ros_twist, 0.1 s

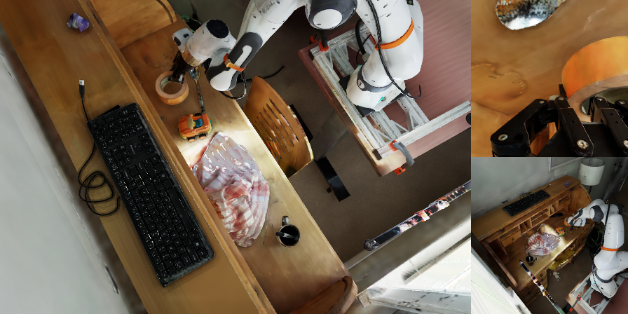R 625 -383 67, 48 -25 -84, 50 87 2, 26. Camera 759 337 1335, -15 -25 -96, -88 47 1

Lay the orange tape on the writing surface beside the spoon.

twist: {linear: {x: -0.001, y: 0.002, z: -0.043}, angular: {x: 0.00, y: 0.00, z: 0.00}}
gripper: {position: 0.000}
